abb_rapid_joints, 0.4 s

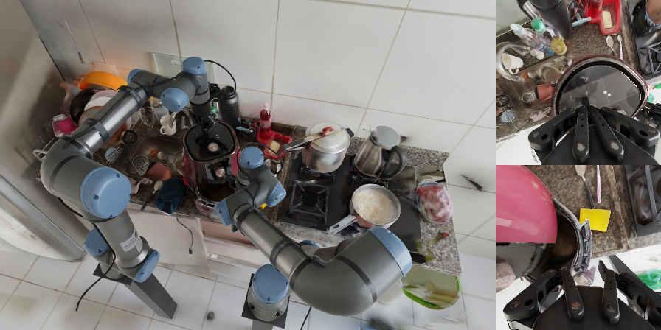R joints -40 -67 -135 -58 90 67, 321 -127 175, 11 14 -98, -30 -94 -17, 55. L joints -101 -95 -86 -89 90 8, 491 74 330, 1 0 -100, -34 -94 0, 0. Camera -301 -312 1227, 59 15 -79, 25 -97 0
T_ROB_R: MoveAbsJ [-40.3,-67.2,-134.7,-57.6,90.4,66.9], vmax, fine, tool0;
T_ROB_R: g_MoveTo 54.6;
T_ROB_L: MoveAbsJ [-100.8,-94.7,-85.5,-89.3,90.2,8.0], vmax, fine, tool0;
T_ROB_L: g_MoveTo 0.0;

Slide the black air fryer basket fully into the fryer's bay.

T_ROB_R: MoveAbsJ [-20.9,-48.8,-142.8,-66.8,78.9,55.3], vmax, fine, tool0;
T_ROB_R: g_MoveTo 54.0;
